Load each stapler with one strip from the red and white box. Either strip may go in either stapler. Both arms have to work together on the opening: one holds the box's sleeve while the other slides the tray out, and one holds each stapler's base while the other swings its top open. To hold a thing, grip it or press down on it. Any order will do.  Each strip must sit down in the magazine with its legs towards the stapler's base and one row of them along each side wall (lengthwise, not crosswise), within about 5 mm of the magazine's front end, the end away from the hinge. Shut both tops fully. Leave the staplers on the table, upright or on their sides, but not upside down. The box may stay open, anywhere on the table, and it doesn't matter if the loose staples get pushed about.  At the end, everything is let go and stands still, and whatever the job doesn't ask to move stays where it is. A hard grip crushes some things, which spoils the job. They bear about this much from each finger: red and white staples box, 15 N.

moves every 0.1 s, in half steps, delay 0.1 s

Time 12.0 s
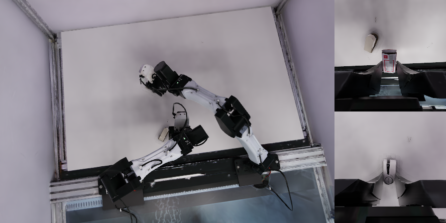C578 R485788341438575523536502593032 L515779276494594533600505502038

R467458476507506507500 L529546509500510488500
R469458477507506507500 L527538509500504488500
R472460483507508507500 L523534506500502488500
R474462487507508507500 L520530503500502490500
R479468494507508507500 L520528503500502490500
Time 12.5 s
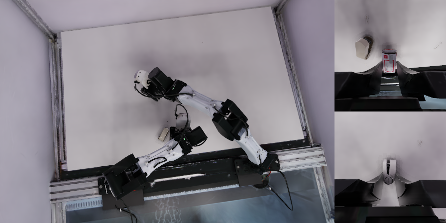C578 R481788335438575522535501594032 L516786276496594534600505497038

R482472499507508509500 L518526503498502489500
R485478504507508509500 L518522503497500491500
R489486506505508509500 L516518501497500491500
R493494505505508507500 L516514501497500491515
R495502503503508505500 L516512501497500491515
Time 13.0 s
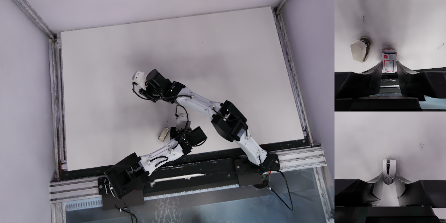C578 R479788334437574524536501593032 L516788276497594534600505496038

R498504502504508503500 L514512500497500491512
R500504500502506502500 L514512500497500491500
R502506498502506502529 L511506496515500492500
R502506498500506500529 L507498493532500493500
R503506496500506500522 L505488493547500496500
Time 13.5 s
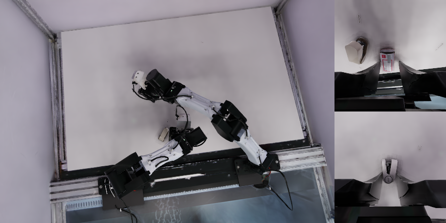C578 R478787335435572525536500593049 L517790276499594535600502495052

R500500500500500500500 L500500500500500500500
L500500500500500500500
L500500510488496500500
L497500508494496501500
L495500503
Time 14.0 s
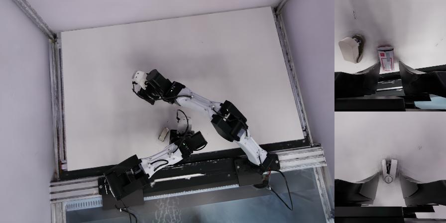C578 R478787335435572525536500593060 L518790274502593537600501493052

L495498503
L495500503
R504472499500500500488 L495476503497500504460
R509444497500500500488 L496454501497500504460
R515420494500500500491 L498446500506500503517
R517394493 L500444500514498498521
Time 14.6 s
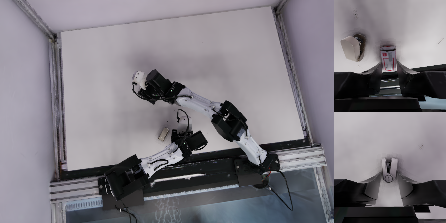C578 R479788334437574524536501593049 L518789274500594535600503493038

R522388488498512502500 L498448500527496496519
R527394482492524499500 L500450500537494494500
R539422474485538491500 L498458498545492495500
R549452464478546486500 L490470500547488496500
R556470457473550481500 L493472507550486494500
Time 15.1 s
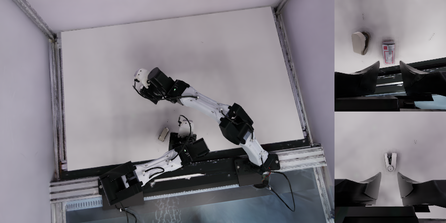C578 R483777331441577525544504590049 L518784271500589546599505491058

R561476453473552481500 L496468512552486491500
R564476454473554479500 L502464514555486487500
R566472454473556479500 L502462514555486487500
R569474451473556479500 L502460514555486485500
R569476451473556479500 L500460514555486485500
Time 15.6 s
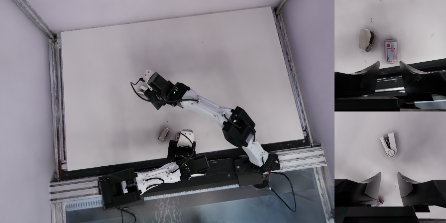C578 R492778323459588525568511573049 L516783269498576565599508494058

R569476451473556479500 L498464514547486486500
R569476449473556479500 L497468516541488487500
R570478447473556477500 L497474518531488487500
R572478447473554477500 L495482515524492492500
R572480445474554475500 L496486512517494493500
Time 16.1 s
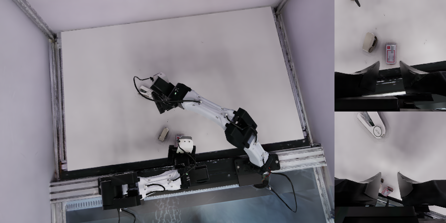C578 R501778315476595519587513547049 L517780269498563578600505498058

R574480445474554475500 L498490510515496494500
R576482444472554475500 L499492508513496494500
R579484442472554473500 L499492508513496494500
R575486442472552475500 L499490508513496494500
R566488444473546477500 L497490508513496494500
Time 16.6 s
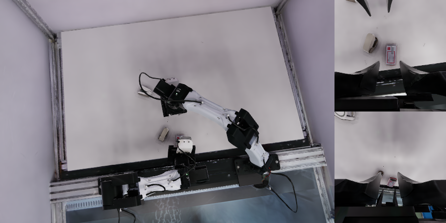C578 R510778307492599508598507519049 L517780270498561579600504500058

R552486456479536482500 L497490508511496496500
R539488460486524487500 L499490506511498496500
R533490463491514492500 L501490506507498497500
R531492463495510493500 L501492504
R525488474497508495500 L500496502
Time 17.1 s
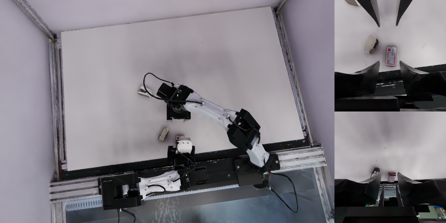C578 R516780301500600500600500503049 L516779271497557582600503501058

R514486478
R510490477
R513494474
R513494472
R514490478
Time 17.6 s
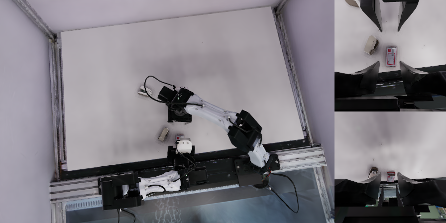C578 R516781298501600499600499501049 L516779271497557582600503501058

R513486484
R512482488
R514482488
R514482488
R514484488
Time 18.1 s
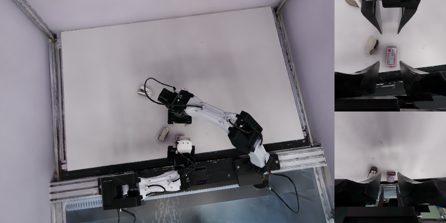C578 R516781297500600499600500500049 L516779271497557582600503501058

R512488490
R512498492
R509504493
R507506497
R502504498
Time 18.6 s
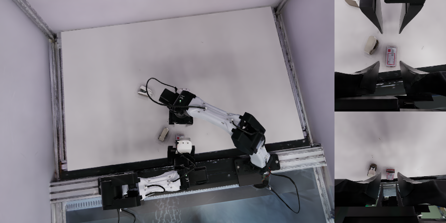C578 R517779296500600499600500499049 L516778271498557582600503501058

R500504500
R500504502
R500504502
R500504502
R498504502
R500504502
R500504502
R500504502
R500504502
R501510494 L505518507502506498500
R502514488500502500500 L508532512505512497500
R502516486 L510534512505512497500
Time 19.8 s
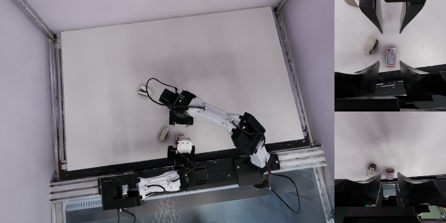C578 R518779295501600499600499499049 L516780271499557582600503500058

R499516484500504500500 L515530509505508497500
R492510485503506505500 L523524508503504494500
R491506490503506505500 L515522507
R494506489503506505500 L505530505
R489498492505506507500 L501532504
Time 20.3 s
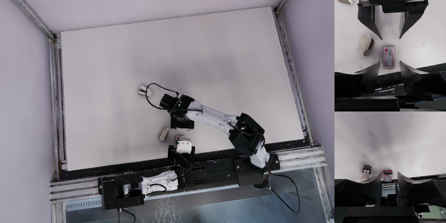C578 R520784291505600497600495498049 L518784272504556583600500496058

R491500492505506507500 L501532504
R491494494505504507500 L499528504
R488490496505504509500 L498520502502500502495
R488490496505506509500 L498516502502500502495
R491492490505506509500 L498514502501500504493
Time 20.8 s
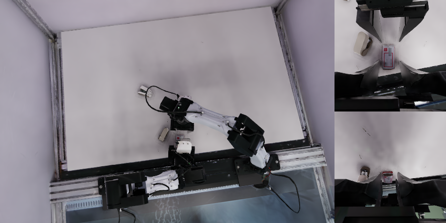C578 R520786289505600497600495496049 L518786272504556583600500496055

R491490492505504509500 L497514504501500504493
R488486496505504509500 L498514502501500504493
R486482502505502509500 L498510502501500504493
R487482504505502509500 L498506502502500502493
R489482502505502509500 L498500502502500500493
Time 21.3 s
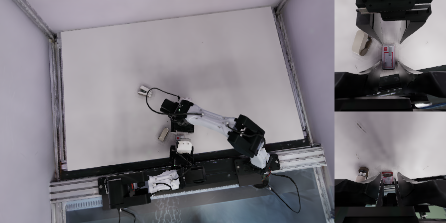C578 R520788288505600497600495494049 L518788272503556583600501495044

R489482502505502509500 L498500502500500500493
R491482503503502507500 L498498502500500500493
R494490501 L500498502500500500493
R496498499 L500498502500500500495
L500498502500500500495
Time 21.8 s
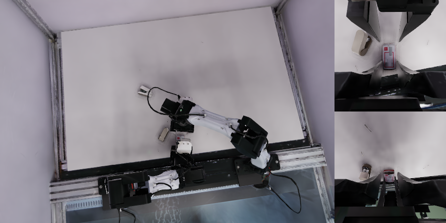C578 R519785288501600499600498493049 L518789272503556583600501495038

L500498502500500500506
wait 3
R498506500
R498512498500498500500
R496516497
R497522495500496500500
